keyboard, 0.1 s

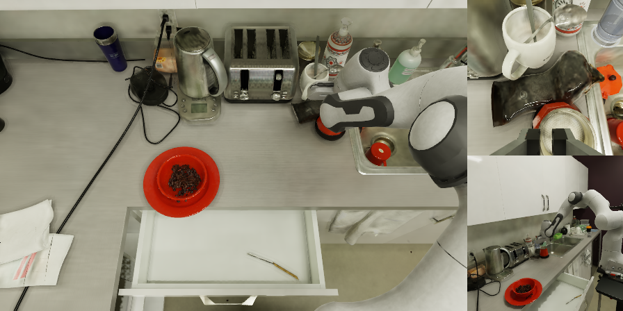R 326 794 605, 0 95 32, 100 1 -3, 9. Camera 1141, -1 89 45, 100 1 0

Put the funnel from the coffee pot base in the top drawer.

> d4 s3 k1 e1 x9
